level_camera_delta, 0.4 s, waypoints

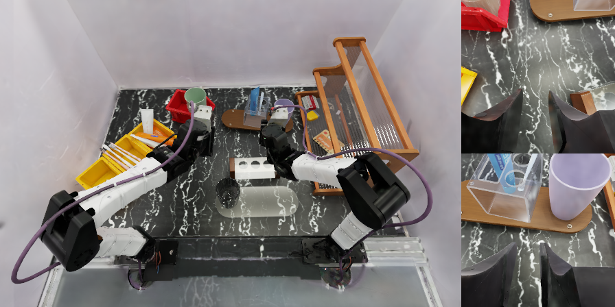R 127 726 532, 2 29 96, 100 2 -3, 27. L -97 682 455, 22 53 82, 97 -2 -24, 27. Camera 849, -2 86 51, 100 2 0

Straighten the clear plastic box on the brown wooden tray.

R486535533494524500499 L515481576508534498499
